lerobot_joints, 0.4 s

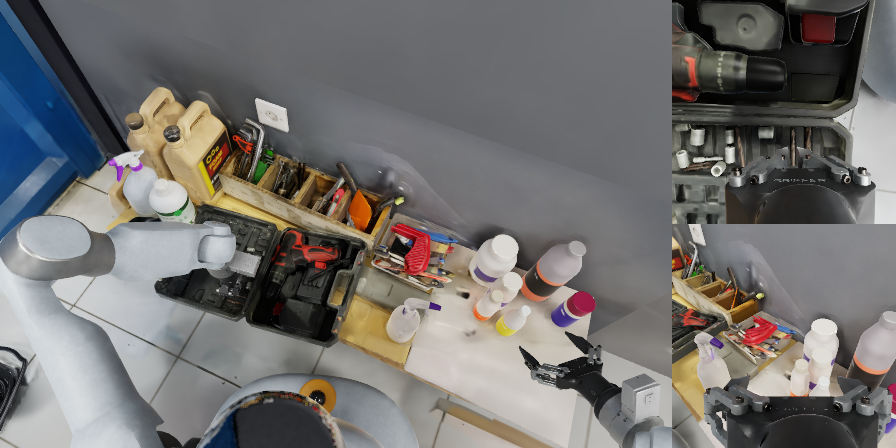R joints -145 49 111 122 56 -29 -46, 297 -452 298, 74 31 -60, 38 -93 -1, 102. L joints -42 -53 117 -96 -41 24 37, 437 241 29, 0 0 -100, -98 17 0, 11. Camera 22 -46 1209, 48 3 -88, 8 -100 1
{"right_j1.pos": -145.5, "right_j2.pos": 49.4, "right_j3.pos": 110.5, "right_j4.pos": 121.8, "right_j5.pos": 56.4, "right_j6.pos": -28.7, "right_j7.pos": -45.7, "right_grip.pos": 100, "left_j1.pos": -41.9, "left_j2.pos": -52.8, "left_j3.pos": 116.7, "left_j4.pos": -96.1, "left_j5.pos": -41.2, "left_j6.pos": 24.0, "left_j7.pos": 37.0, "left_grip.pos": 11}

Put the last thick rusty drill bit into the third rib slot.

{"right_j1.pos": -145.5, "right_j2.pos": 49.4, "right_j3.pos": 110.5, "right_j4.pos": 121.8, "right_j5.pos": 56.4, "right_j6.pos": -28.7, "right_j7.pos": -45.7, "right_grip.pos": 100, "left_j1.pos": -41.6, "left_j2.pos": -56.0, "left_j3.pos": 115.5, "left_j4.pos": -87.8, "left_j5.pos": -45.9, "left_j6.pos": 23.0, "left_j7.pos": 40.5, "left_grip.pos": 11}
